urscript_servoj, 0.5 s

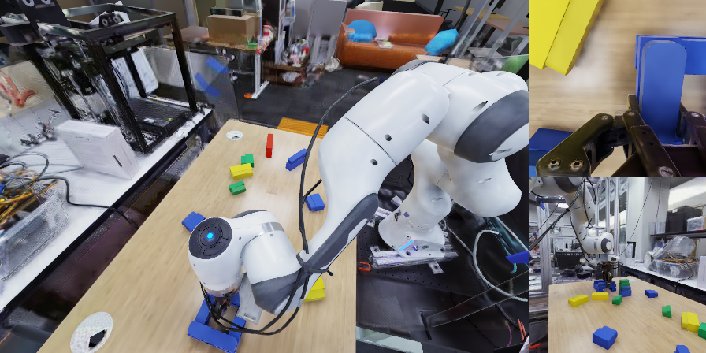R joints 28 32 4 -105 -4 136 41, 552 336 44, -1 -1 -100, 13 99 -1, 32. Camera 452 489 696, 10 -69 -72, -98 -18 4
servoj([0.4814, 0.5557, 0.0718, -1.8240, -0.0755, 2.3779, 0.7213])
rq_move(162)

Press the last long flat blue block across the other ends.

servoj([0.4837, 0.5977, 0.0689, -1.8043, -0.0798, 2.4069, 0.7213])
rq_move(254)
